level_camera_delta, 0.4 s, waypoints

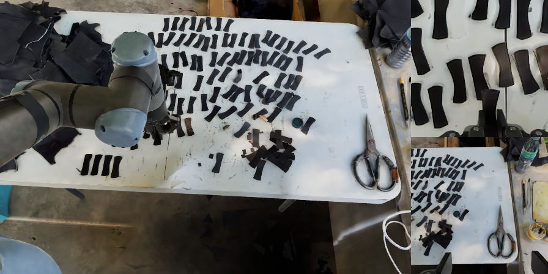R 373 340 210, 3 87 49, 100 0 -6, 88. L -125 713 352, 0 100 -4, 100 0 -7, 17. Camera 753, 0 90 44, 100 0 0

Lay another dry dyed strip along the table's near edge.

L418505419500502500483
